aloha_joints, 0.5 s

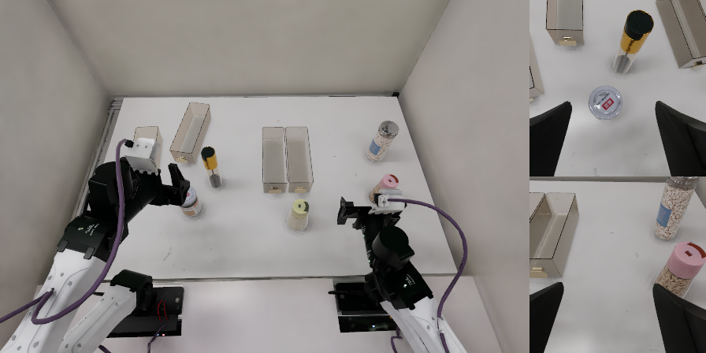R joints 24 -1 3 -9 25 2, 227 -276 144, 100 -1 -7, -1 -100 -1, 97. L joints -16 40 41 -27 3 -9, 249 222 219, 85 -28 -44, -25 -96 15, 92. Camera -131 -2 849, 52 -2 -85, -2 -100 1
[-0.280, 0.701, 0.709, -0.464, 0.052, -0.148, 0.94, 0.422, -0.012, 0.055, -0.155, 0.436, 0.043, 1.00]

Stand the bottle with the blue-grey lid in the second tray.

[-0.314, 0.836, 0.697, -0.482, 0.019, -0.047, 0.94, 0.422, -0.012, 0.055, -0.155, 0.436, 0.043, 1.00]
